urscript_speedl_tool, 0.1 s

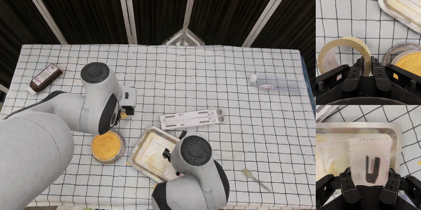R 88 786 66, -1 100 -1, 87 0 -49, 56. L -146 766 251, 0 100 0, -1 0 -100, 12. Camera 858, 1 93 36, 100 -1 0

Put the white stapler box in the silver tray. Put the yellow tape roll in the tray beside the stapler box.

speedl(in_tool([0.007, 0.006, 0.001, 0.00, 0.00, 0.00]), a=5) # right
rq_move(206) # right
speedl(in_tool([0.000, 0.000, 0.000, 0.00, 0.00, 0.00]), a=5) # left
rq_move(255) # left
